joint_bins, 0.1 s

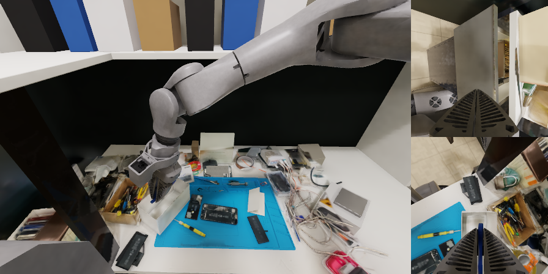R joints 25 -5 -113 -106 37 -28 43, 115 192 377, 3 27 -96, 52 82 25, 10. L joints 157 -3 -47 -117 -111 44 5, -129 440 195, 71 -3 -71, 71 -3 71, 0. Base. Camera -231 26 831, 84 1 -54, 1 -100 -1

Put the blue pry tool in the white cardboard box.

122 132 125 134 125 128 126 6 128 128 128 128 128 128 128 0 128 128 128
